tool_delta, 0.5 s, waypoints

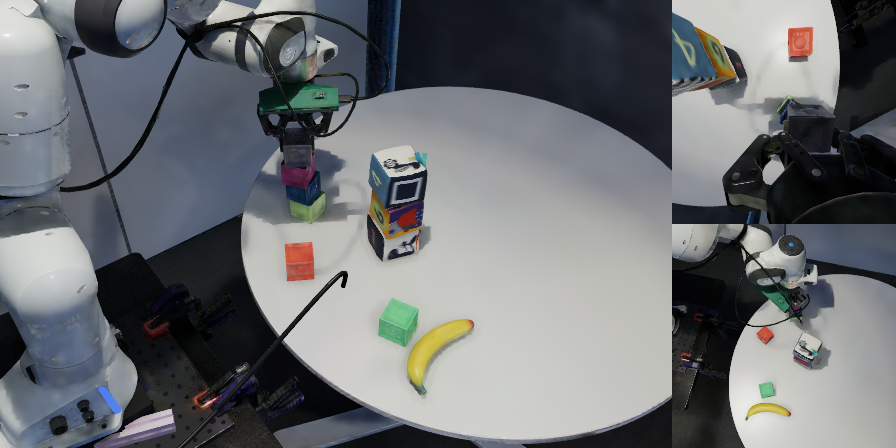R -73 859 1060, 1 100 0, -100 1 -5, 54. Camera 1064, 0 71 70, 100 0 0

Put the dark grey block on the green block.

R677422495499501531460
